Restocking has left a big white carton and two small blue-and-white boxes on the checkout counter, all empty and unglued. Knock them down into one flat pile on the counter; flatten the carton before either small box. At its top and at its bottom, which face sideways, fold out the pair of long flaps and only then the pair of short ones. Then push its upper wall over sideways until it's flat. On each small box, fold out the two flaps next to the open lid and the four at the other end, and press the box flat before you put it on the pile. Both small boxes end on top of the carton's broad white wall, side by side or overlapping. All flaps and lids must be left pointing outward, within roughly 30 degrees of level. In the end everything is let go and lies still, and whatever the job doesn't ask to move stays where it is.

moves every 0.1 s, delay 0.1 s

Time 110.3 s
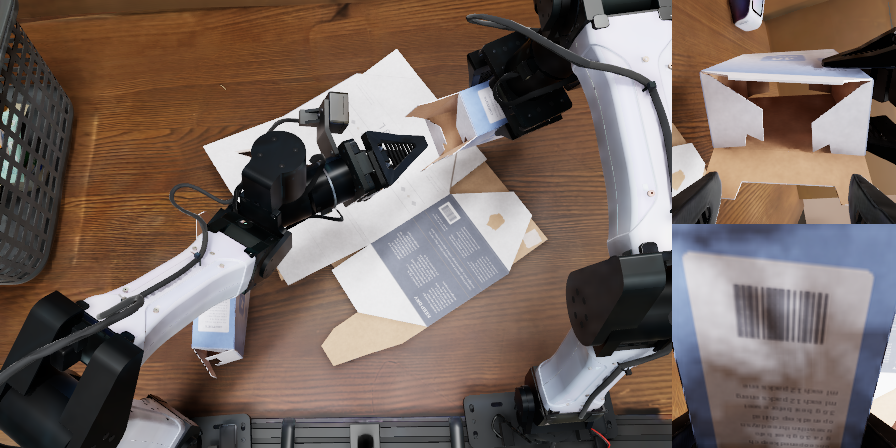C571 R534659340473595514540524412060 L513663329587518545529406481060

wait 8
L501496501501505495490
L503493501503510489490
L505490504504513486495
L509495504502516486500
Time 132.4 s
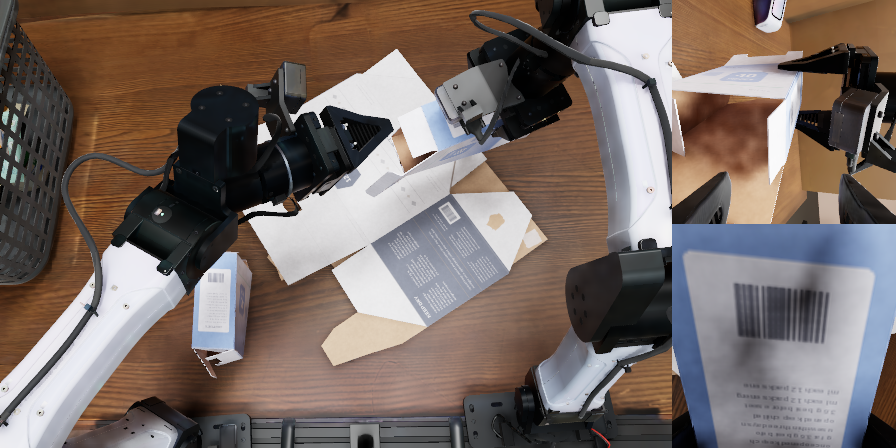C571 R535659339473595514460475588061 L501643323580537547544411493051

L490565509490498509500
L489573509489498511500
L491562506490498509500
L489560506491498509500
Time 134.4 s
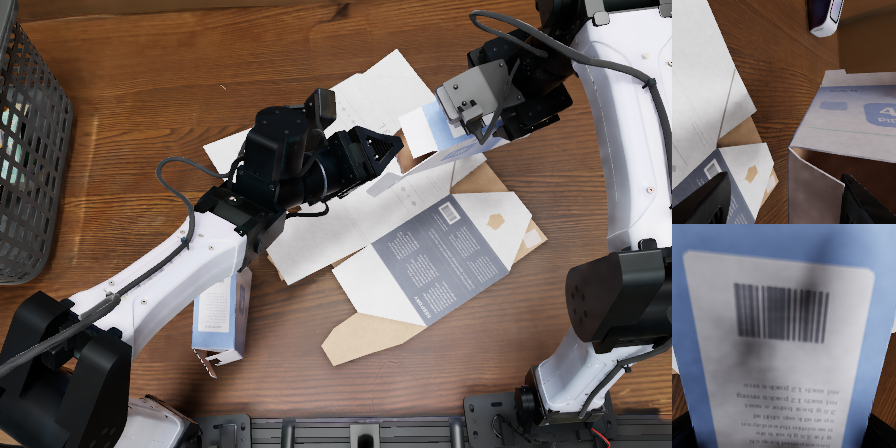C571 R535659339474595514460475588061 L503674335579537550547412490051

L485546485494507486500
L488547484492508485500
L489546483491509485500
L491541483489508489500
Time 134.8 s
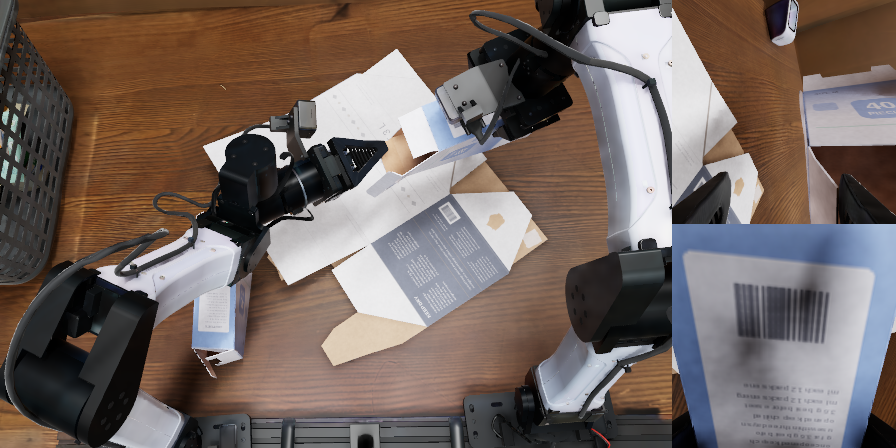C571 R535659339474595514460475588061 L500678335587516547529407479051

L491538482487507493500
L482520478490505495500
L472506475493504496500
L468504473491502499500
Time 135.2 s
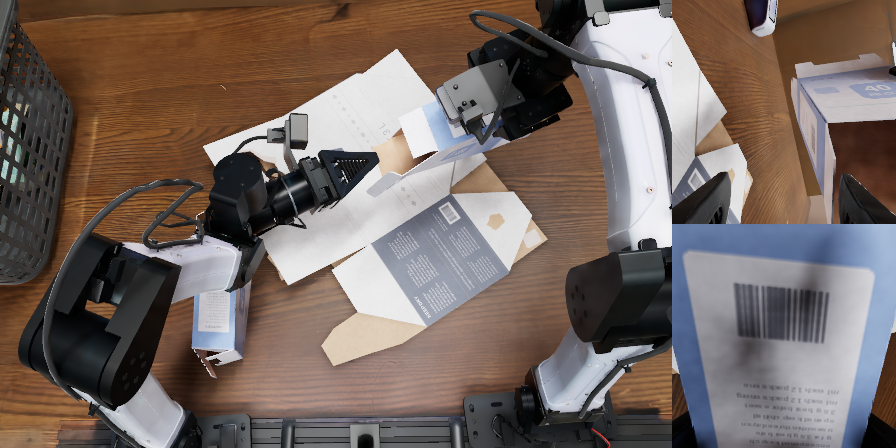C571 R535659339474595514460476588061 L496681331589513544523405481051

L470497473492502500500
L484479478493502502500
L494463484495501504500
L501444487500500504500
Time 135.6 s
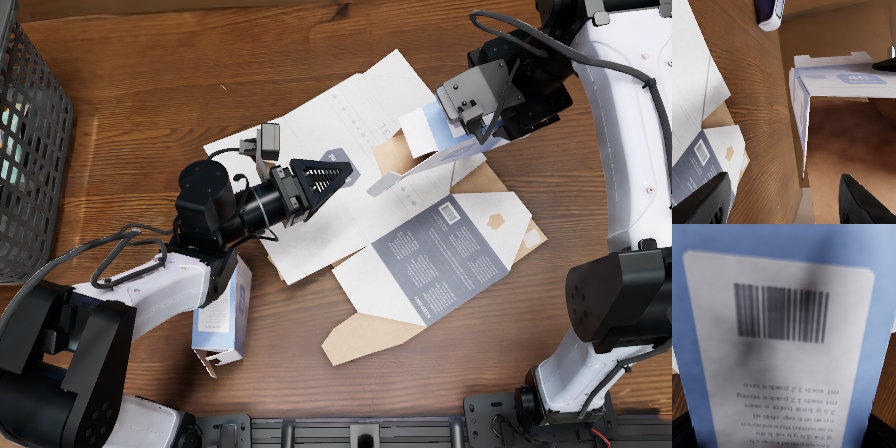C571 R535659339474595514460476588061 L490675325588519543525404491051

L503430493505499503500
L503453497505499502500
L501480500503499501500
L500506502
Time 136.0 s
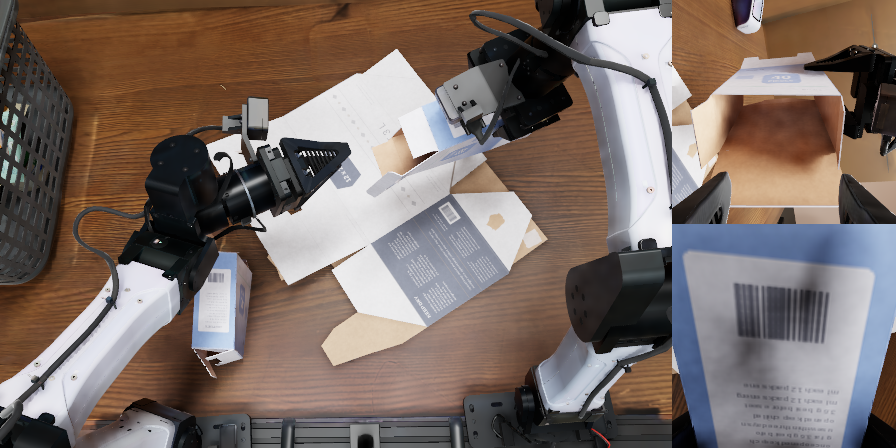C571 R535659339474595514460476588061 L491654324588516545526405483051

L500513501496500502500
L500512500497501502500
L500511500497501502500
L500510500497501501500
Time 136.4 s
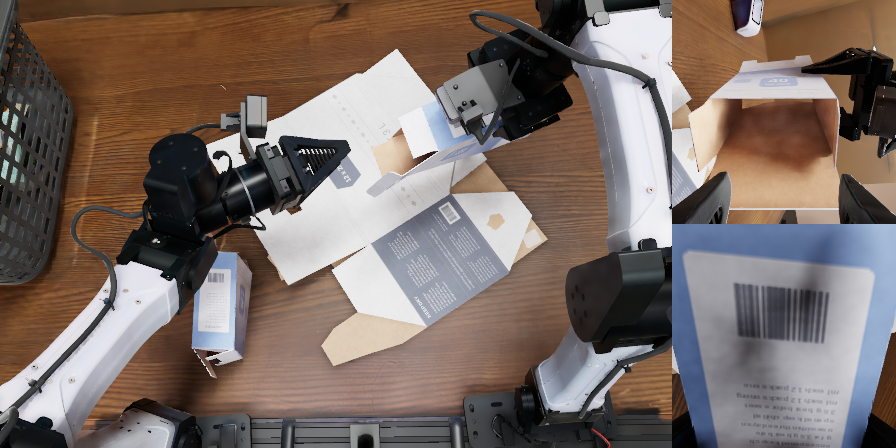C571 R535659339474595514460476588061 L490655324587518545527405484051

L500508501
L500506500
L500504499
L500502499
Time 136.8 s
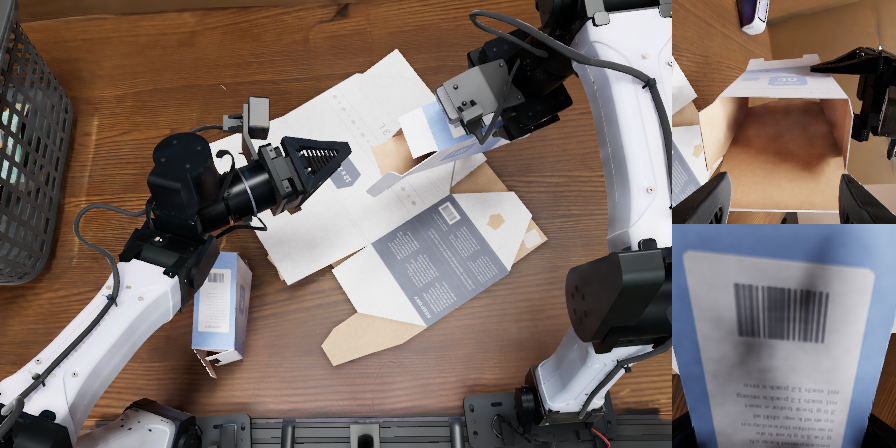C571 R535659339473595514460475588061 L491657324587519545528405486051

L500502499
L501502499
L501501499
L500501499
hold
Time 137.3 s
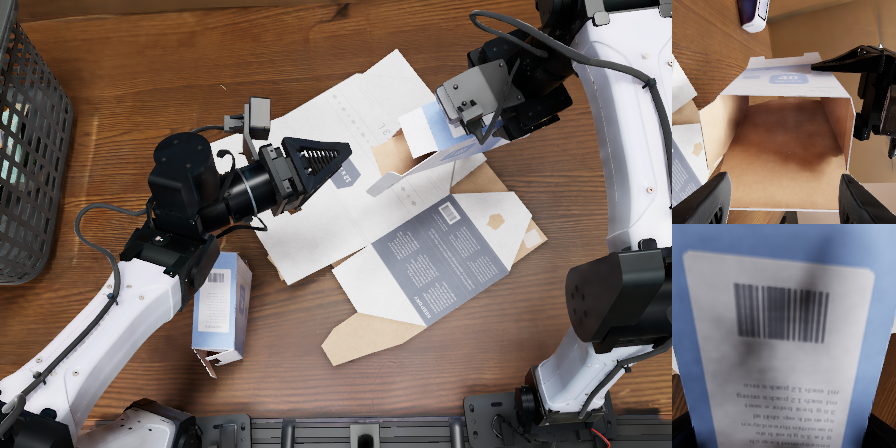C571 R535659339473595514460475588061 L491657324588519544528405486051

hold
R514506498499504499508 L486503499499498504500
R527511495497509497500 L471505498498496508500
R539514493497512496500 L460499499502495509500
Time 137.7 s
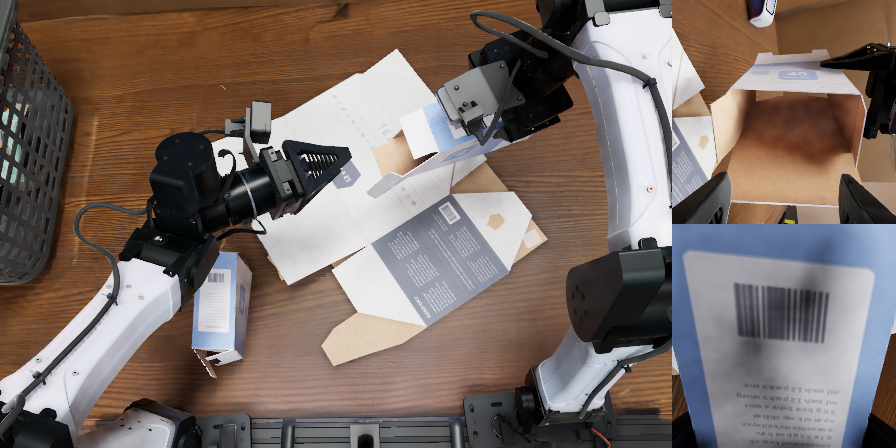C571 R539663338474596511464480591061 L486663323585529544534406496051

R533507496500510496500 L468486500508497507500
R534507496500510495500 L470484500509498507500
R536511496499511495500 L467487501508498509500
R542517496497513494500 L461486502508496511500
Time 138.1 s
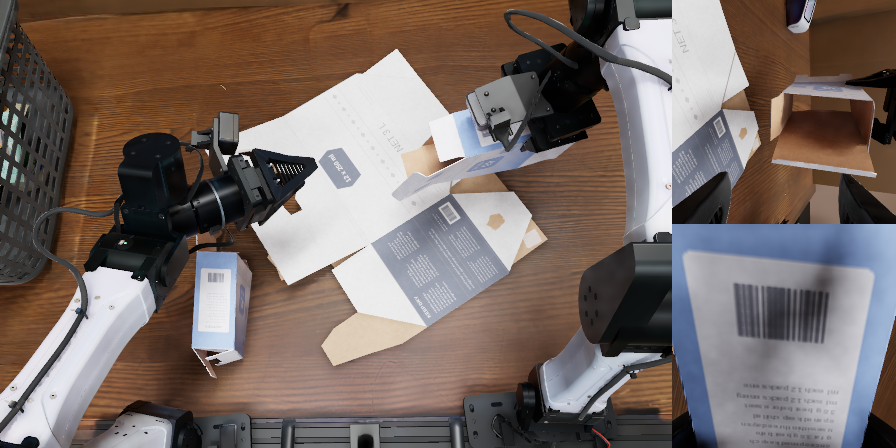C571 R548666336477597510472484595061 L476665322581537546541409500051

R534513497498510494500 L470482503510498509500
R534513497497510494500 L470483503511498510500
R537515496496511494500 L465487503510497511500
R543520495495514494500 L458489504509495513500
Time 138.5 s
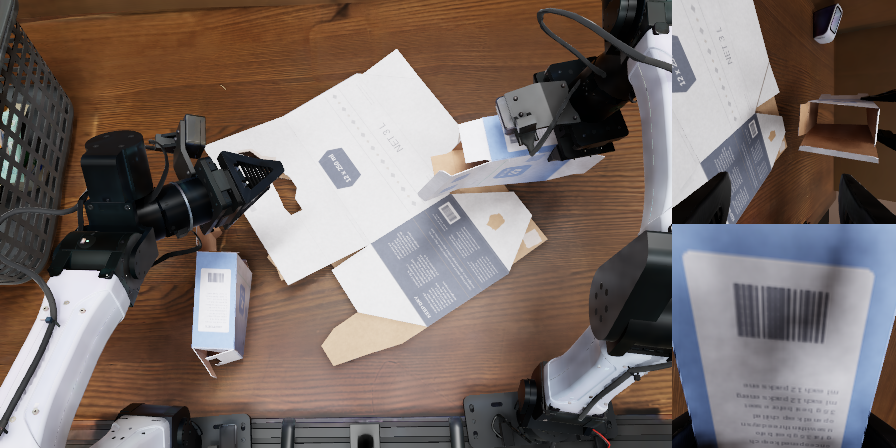C571 R559670335482598508482488598061 L465666321575545549550413504051

R535518497496511494500 L468486505510497511500
R533519497495511495500 L468490506508497512500
R535520498495511495500 L464496505505497513500
R541524497494513495500 L457502507503495515500
